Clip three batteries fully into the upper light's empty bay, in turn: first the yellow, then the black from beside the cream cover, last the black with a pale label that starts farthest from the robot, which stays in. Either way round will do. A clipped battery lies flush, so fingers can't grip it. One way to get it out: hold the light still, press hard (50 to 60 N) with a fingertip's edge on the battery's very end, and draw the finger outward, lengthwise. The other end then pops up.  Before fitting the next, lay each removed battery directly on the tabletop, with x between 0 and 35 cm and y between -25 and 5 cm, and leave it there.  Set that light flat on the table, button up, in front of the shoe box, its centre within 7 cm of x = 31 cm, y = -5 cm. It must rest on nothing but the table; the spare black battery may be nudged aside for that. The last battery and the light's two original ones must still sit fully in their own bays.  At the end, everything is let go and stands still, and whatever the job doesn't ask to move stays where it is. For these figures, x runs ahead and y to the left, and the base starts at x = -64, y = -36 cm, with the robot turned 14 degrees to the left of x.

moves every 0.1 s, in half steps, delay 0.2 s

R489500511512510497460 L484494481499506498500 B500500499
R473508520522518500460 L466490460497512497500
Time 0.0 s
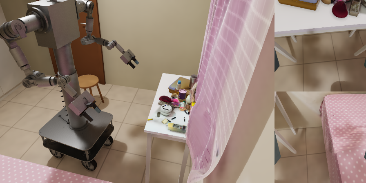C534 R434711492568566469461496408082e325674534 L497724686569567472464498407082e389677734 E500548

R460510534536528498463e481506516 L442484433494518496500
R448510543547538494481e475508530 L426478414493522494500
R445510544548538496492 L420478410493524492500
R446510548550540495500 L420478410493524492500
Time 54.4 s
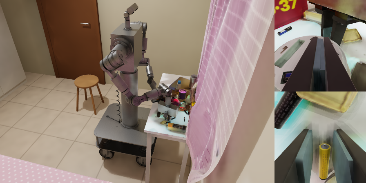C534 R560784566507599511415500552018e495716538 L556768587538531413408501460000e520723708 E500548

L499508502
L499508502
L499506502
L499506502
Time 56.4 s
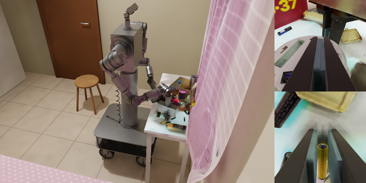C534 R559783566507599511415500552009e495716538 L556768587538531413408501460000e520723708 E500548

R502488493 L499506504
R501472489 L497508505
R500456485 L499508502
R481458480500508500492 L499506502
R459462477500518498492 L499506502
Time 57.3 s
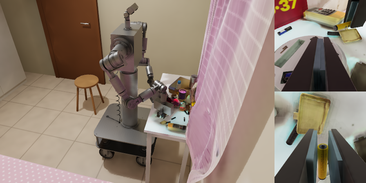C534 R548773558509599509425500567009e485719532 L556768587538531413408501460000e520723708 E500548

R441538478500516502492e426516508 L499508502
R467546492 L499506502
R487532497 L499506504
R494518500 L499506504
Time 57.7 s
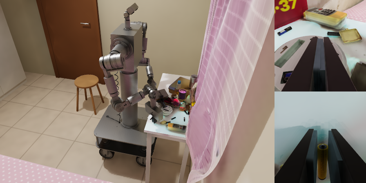C534 R532780553510599508439500579009e466724532 L556768587538531413408501460000e520723708 E500548

R500508500 L499506502
L499508502
L497508503
L499506502
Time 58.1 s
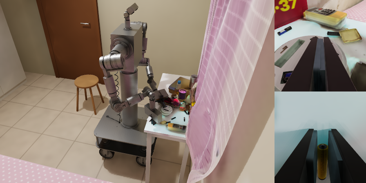C534 R531783552510599508439499580009e464724532 L556768587538531413408501460000e520723708 E500548

L499506502
L497506503
L499506502
L499508504
L499508502
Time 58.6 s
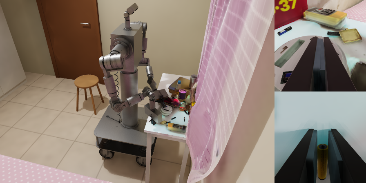C534 R531783552510599508439499580009e464724532 L556768587538531413408501460000e520723708 E500548

R500500500500500500514 L499506502
R498500500500500500513 L499506502
R500500500500500500505 L499508502
R500500500 L499506504
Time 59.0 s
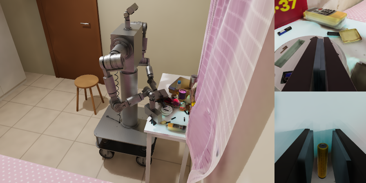C534 R531783552510599508439499580019e464724532 L556768587538531413408501460000e520723708 E500548

L499506504
L497508503
R504480499500502498500 L497506503
R508460500 L499506502
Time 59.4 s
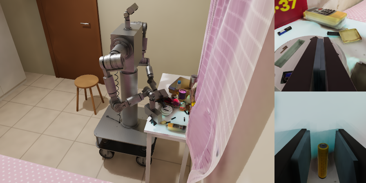C534 R531783552510599508439500580021e464724532 L556768587538531413408501460000e520723708 E500548

R545460505507514488500 L499508502
R582464508514528476500 L499506502
R591476508515532471500 L499506502
R593486509513534470500 L499508504
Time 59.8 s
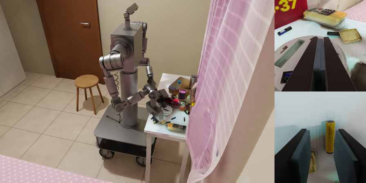C534 R538776553517598510446501584021e466724533 L556768587538531413408501460000e520723708 E500548

R582498508514532474500e501510543 L499506502
R575508510514528476500e497510546 L499506502
R548514509507518488500 L499506502
R520518505501506498500 L499508502
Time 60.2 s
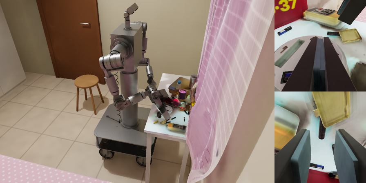C534 R558773554542590513469501595021e468726539 L556768587538531413408501460000e520723708 E500548

R509512502 L499508502
L499506502
L499506504
L497506505
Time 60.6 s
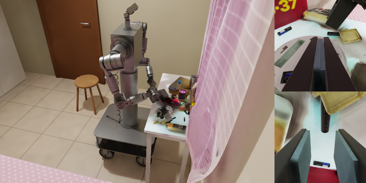C534 R563776555545588513474500597021e468726543 L556768587538531413408501460000e520723708 E500548

L497508503
L499508502
L499506502
L499506502
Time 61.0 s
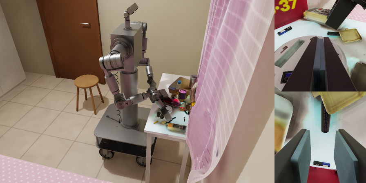C534 R563776555545588513474499597021e468726543 L556768587538530413408501460000e520723708 E500548

L499506502
R500502502 L499506502
R500504502 L499508504
R500506502 L499508504
R500508502 L499506502
R500506502 L499506502
R500506502 L499506502
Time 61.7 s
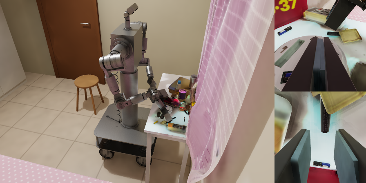C534 R563777555546588513474499597021e468726543 L556768587538531413408501460000e520723708 E500548

R500504502 L497506503
R500504502500498500500 L499508504
R502506501 L499508502
R502508500 L499506502
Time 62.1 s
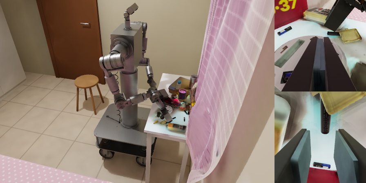C534 R563777555546588513474500597021e468726543 L556768587538531413408501460000e520723708 E500548

R500506502 L499506502
R500506502 L497508503
R500506502 L499506504
R500504502 L499506502
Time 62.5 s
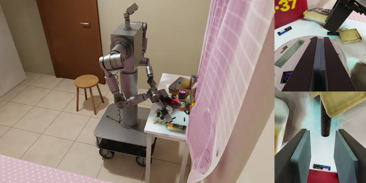C534 R564779555546588513474499597021e468726543 L556768587538531413408501460000e520723708 E500548

R500506500 L499508502
R500506502 L499506502
R500506502 L499506502
R500506502 L499508504
